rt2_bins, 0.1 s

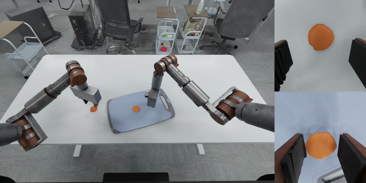R 586 -101 46, 1 0 -100, 95 -32 0, 35. L 570 264 63, 0 0 -100, -38 -93 0, 59. Base. Head 0 53. Camera 156 3 721, 60 -1 -80, -1 -100 1

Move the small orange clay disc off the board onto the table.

0 132 108 128 128 128 116 152 128 128 128 128 128 128 44 128 128 128 128 128
